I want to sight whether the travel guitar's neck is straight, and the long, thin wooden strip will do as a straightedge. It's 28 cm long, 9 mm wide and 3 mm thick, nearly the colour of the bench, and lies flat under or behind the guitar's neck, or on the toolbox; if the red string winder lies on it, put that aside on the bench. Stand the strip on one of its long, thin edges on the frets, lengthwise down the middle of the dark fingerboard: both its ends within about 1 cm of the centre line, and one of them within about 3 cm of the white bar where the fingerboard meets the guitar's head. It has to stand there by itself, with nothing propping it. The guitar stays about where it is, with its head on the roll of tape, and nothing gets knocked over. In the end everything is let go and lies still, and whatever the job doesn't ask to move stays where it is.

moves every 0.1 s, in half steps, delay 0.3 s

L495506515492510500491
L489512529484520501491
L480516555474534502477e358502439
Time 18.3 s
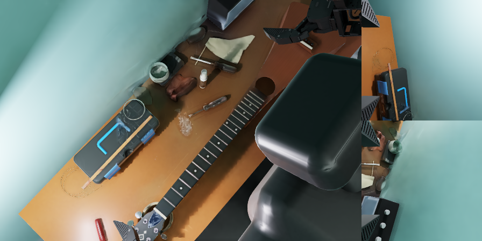C576 R552710372423556530538502592108e656663285 L449716239451559565580500560108e555673163

L476524570466544502480e302496440
L476524573463550505472
L480526569465548503480
L486528563463548502476
L492528558463548502484
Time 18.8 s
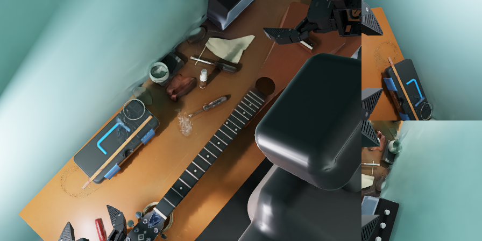C576 R552710372423556530538502592108e656663285 L445721250468572561593512535085e524672154

L496528551463548502481
L507528545470544504487
L491518522477526505492
L486522511470526504489e392284633
L494532525459540503491e395318691
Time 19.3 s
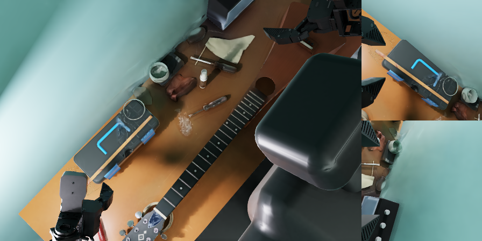C576 R552710372423556530538502592108e656663285 L444728265490589545598516491056e477658160

L511544555458554502486e414390720
L521550551462552501490
L509562533466542502488
L506574530470536501492
L504566513482520501495
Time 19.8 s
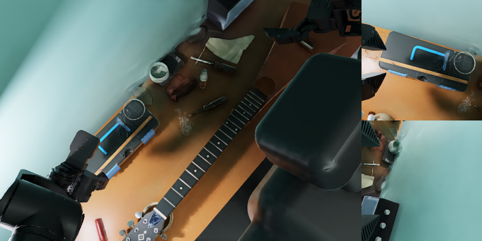C576 R552710372423556530538502592108e656663285 L444735274499598518586510450038e450616199

L501548504494508500500
L500524500
L500508500
hold
hold
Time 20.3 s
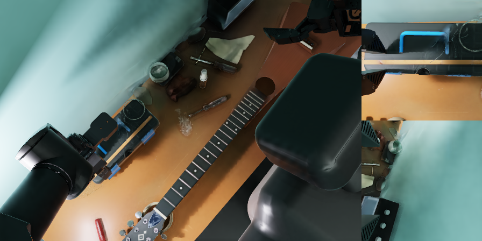C576 R552710372423556530538502592108e656663285 L445749278500600501573500432028e446619225

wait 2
L500504500
L501510499
L501512499500498500500
L501508499
L500506500
L499506501
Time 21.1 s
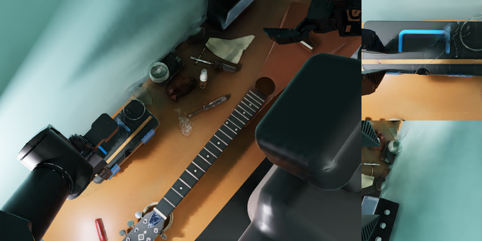C576 R552710372423556530538502592108e656663285 L445750278500600501573500432028e446620226

L500508500
L501508501
L501510501
L500508503
L500508503
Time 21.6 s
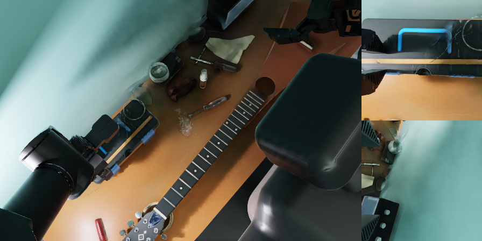C576 R552710372423556530538502592108e656663285 L445752278500600500574500432028e446621226

L500500500
L500500500
hold
hold
L500500500500500500471
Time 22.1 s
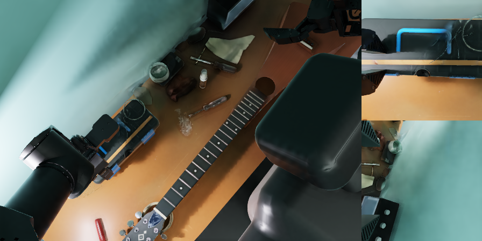C576 R552710372423556530538502592108e656663285 L445753279500600501574500432028e446622227

L500500500500500500471
L500502500500500500480
L500502497500500500493
L500502497500500500493
L500502497500500500493
hold
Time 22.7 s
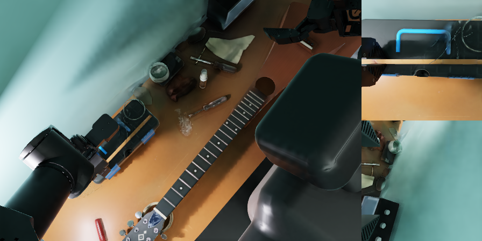C576 R552710372423556530538502592108e656664288 L445753279500600501574501432008e446622227

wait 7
R482506484496494493491 L504500493
R465512467490486484491 L507496490
R435512443488474476475e511540656 L522490485
R418516432485468467479e463586721 L530486482497500500493
R413514423487462466471 L558468491511508509493
R410508426488462467480e351574758 L582452502528516518493
R409506416487458469477e381444783 L593462511536522518493
R426524394481454454484e370360798 L583480517539526521493
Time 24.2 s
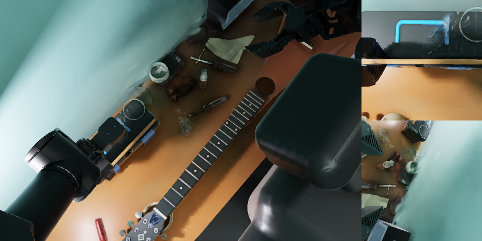C576 R543717360433573511527510596086e656672312 L449752276500600500573500432008e446620225

R447542384479456443481e326380749 L577492514538526522493
R467556393483462436487e288436669 L579498513539524521493e490552484
R470558390483462433485e263476611 L580502512539524521493e490566496
R464556382484458435490e245492569 L580502509536524521493
R456554373486454436487e235496535 L580502512536524521493
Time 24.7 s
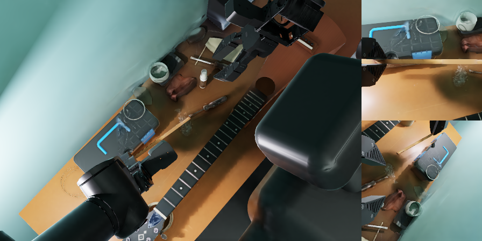C576 R522719335449584480498522597051e625674362 L467744283480590540553544427008e446621215

R452550369486450442490e237490503 L579504513536524521493
R457556383488456453490e277492472 L576508510535524519493
R465558409494468467493e340498451 L572506509534522518493
R488546447495484483500 L548510501521514513493
R499534473497494494500 L531510498510510507493
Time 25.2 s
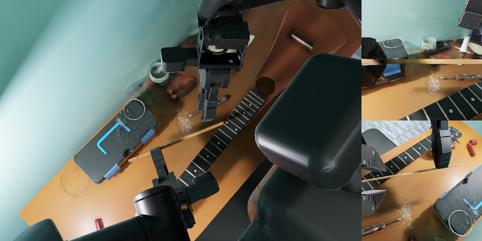C576 R514730307496590456484543589033e582675371 L485742289476561575523579443008e445641220

R502520493 L511502503506504503493
R502504493e496496501 L503504500
Re496490504
hold
hold
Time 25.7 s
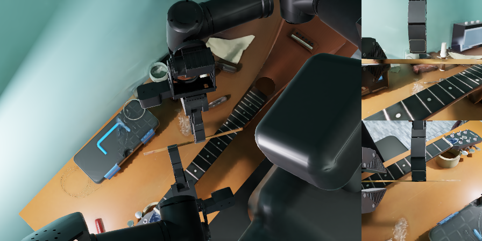C576 R511739297511588454480548586028e564677364 L494742291479547586511588454008e447656224

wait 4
R500512497
R502524493
R504520490
R502512490e494494503
R500506494499500499472e493488507
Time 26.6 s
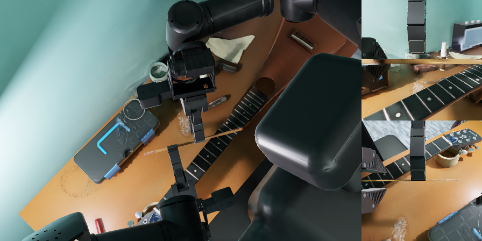C576 R511740297510588455479547586027e564676364 L494743291479547586511588454008e447656224

R500502503501498499472
R500500500500500500482
hold
hold
hold
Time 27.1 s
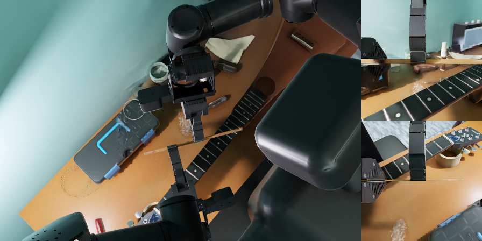C576 R512742295511588454479548585002e563676364 L494742291479547586511588454008e447656224

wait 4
L501500499500500500519
L501500499500500500519
L500500500500500500515
L500498500500500500506
hold
hold
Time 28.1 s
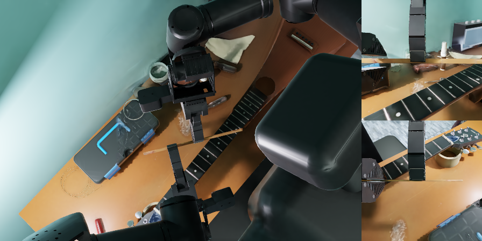C576 R511742295511588454480548586002e563676364 L494743290479547586511588454022e447656224

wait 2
L501488477
L502476453501498501500
R502502496506492503498 L462482431507482504500
R502502490510486504498e474478502 L421490423511466506500
R501500469520468512498e446470493 L400500419511458509500
R498502463531454520498 L394500424513458510500e533504366
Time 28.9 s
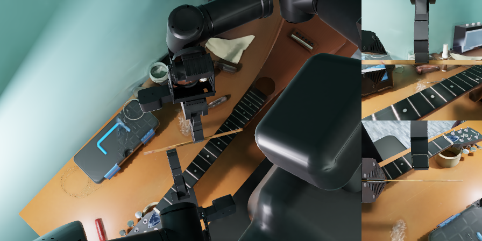C576 R511743296511588454479547586002e562676364 L492739285476545586511589457025e447655218

R501502449532448522498 L393502425513458510500e543500368
R503504451533450521498 L391502421514456509500
R501512452532452519498e416462447 L395500431514460509500
R503518451529454519498e422462439 L401500434511462509500
R502526468521468513498 L429498455510472507500e534504451
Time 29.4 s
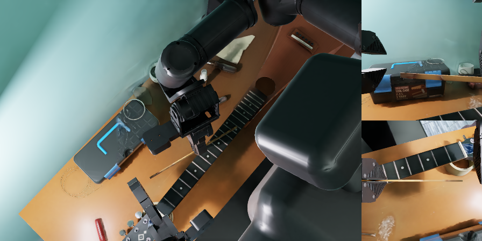C576 R512744288509597480447522582002e549671358 L466737265442531576517595474025e454656188

R505530473511482506498 L457500472506484506500e526506464
R502522490504494502498 L482502484501492501500
R504508493 L494502497
Re494492500
Re494492500
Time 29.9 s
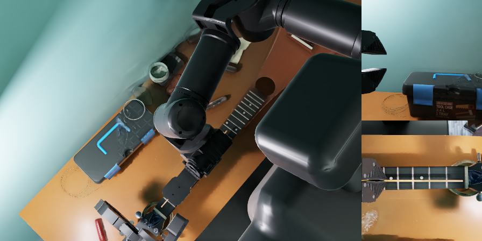C576 R512750280500600499425501566002e536667347 L448737253424521561516598486025e461655175

hold
hold
hold
hold
hold
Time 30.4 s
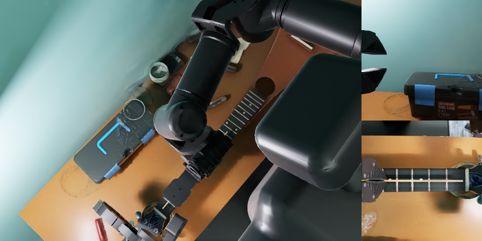C576 R512750279501600499425501566002e536667346 L447737253423521560516598486025e461655175

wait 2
R501504499
R501510499
R503508497
R504508499
R503510500e494490500
R503510500e494488500
R498506504
R500506500
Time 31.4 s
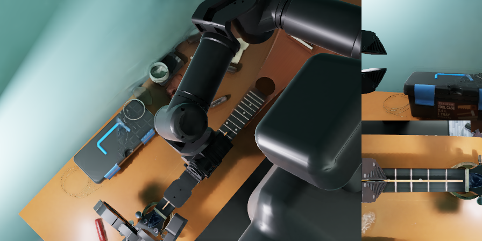C576 R512751279500600499424500565002e536668346 L448737253423521561516598486025e461655175

R500508500
R503508500
R503508500
R500500500
hold
